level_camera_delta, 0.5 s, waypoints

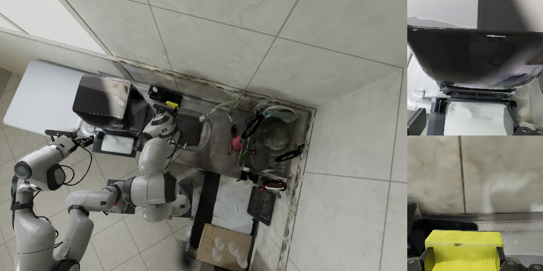R -221 1188 387, 25 64 73, 95 -1 -31, 68. L -652 961 141, 3 86 51, 100 2 -10, 89. Camera 1514, 0 99 15, 100 0 0

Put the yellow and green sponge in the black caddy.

R504520615528496500459
